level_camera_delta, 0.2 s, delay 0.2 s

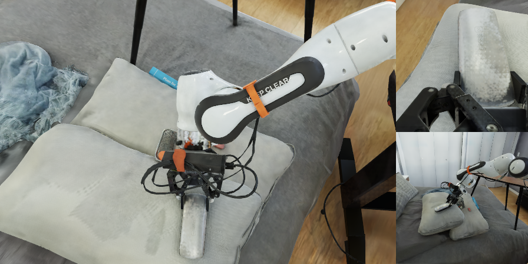R -5 887 233, 0 71 -70, -98 13 13, 61. Camera 682, 0 89 45, 100 0 0

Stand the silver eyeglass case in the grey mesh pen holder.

R506460504507494510460
